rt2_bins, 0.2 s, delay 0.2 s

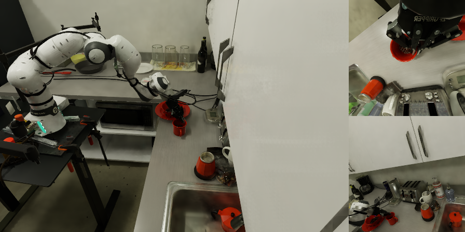R 703 266 73, 58 -36 -73, 35 92 -18, 9. Camera 807 -783 891, -12 79 -60, 99 15 0

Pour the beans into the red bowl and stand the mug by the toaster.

0 124 140 150 129 128 127 255
